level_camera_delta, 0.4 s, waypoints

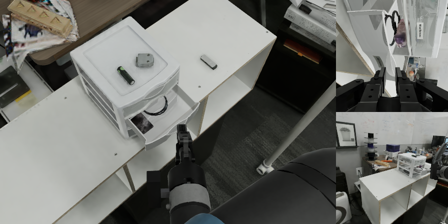R 37 675 284, -4 34 94, -1 -94 34, 14. Camera 785, 1 89 45, 100 -1 0

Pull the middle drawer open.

R506499495500500500486
